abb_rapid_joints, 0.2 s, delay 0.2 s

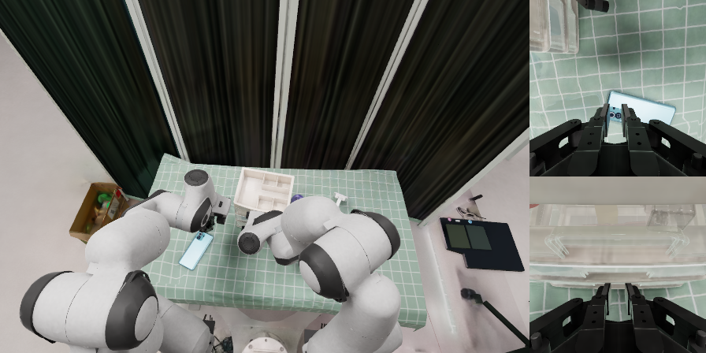R joints 24 14 11 -142 -92 158 82, 410 34 66, 52 -5 -85, -10 -100 0, 18. L joints -22 -19 18 -159 10 141 40, 371 218 163, 0 1 -100, -99 12 0, 15. Camera -89 -6 1210, 56 3 -83, 8 -100 2
T_ROB_R: MoveAbsJ [24.2,13.6,11.0,-142.3,-92.2,157.5,82.5], vmax, fine, tool0;
T_ROB_R: g_MoveTo 17.7;
T_ROB_L: MoveAbsJ [-21.6,-19.2,18.1,-159.4,9.6,140.6,39.9], vmax, fine, tool0;
T_ROB_L: g_MoveTo 14.8;

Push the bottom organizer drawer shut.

T_ROB_R: MoveAbsJ [25.4,10.9,11.8,-145.2,-91.8,156.8,84.1], vmax, fine, tool0;
T_ROB_R: g_MoveTo 57.6;
T_ROB_L: g_MoveTo 14.5;
